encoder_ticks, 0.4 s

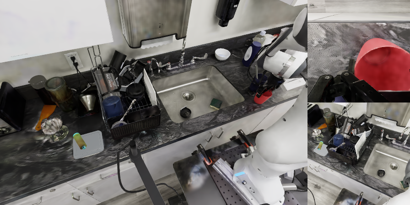R joints -13 18 -32 -137 21 151 -64, 339 -368 65, 0 0 -100, 0 100 0, 76. Camera -45 490 810, 59 -22 -78, -35 -94 0
1902,2254,1678,489,2286,3763,1323,76

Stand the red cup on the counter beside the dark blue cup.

1902,2254,1678,489,2286,3763,1323,88
